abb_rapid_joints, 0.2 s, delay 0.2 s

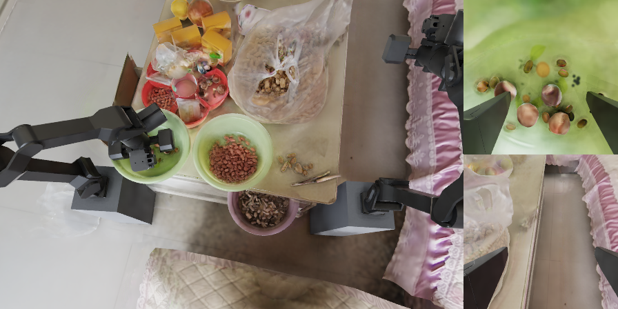R joints 0 70 74 -43 0 1, 358 -423 748, 79 -1 -62, -2 -100 -1, 86. L joints -52 72 36 -48 0 115, 119 269 484, 5 -7 -100, -22 97 -8, 78. Camera -164 9 1386, 30 1 -95, 6 -100 1
T_ROB_R: MoveAbsJ [-0.4,69.8,74.3,-42.5,0.4,1.1], vmax, fine, tool0;
T_ROB_R: g_MoveTo 86.0;
T_ROB_L: MoveAbsJ [-52.2,72.4,35.6,-48.4,0.2,115.0], vmax, fine, tool0;
T_ROB_L: g_MoveTo 77.8;

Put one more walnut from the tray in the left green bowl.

T_ROB_L: MoveAbsJ [-51.8,71.7,40.9,-54.3,0.2,114.9], vmax, fine, tool0;
T_ROB_L: g_MoveTo 77.6;
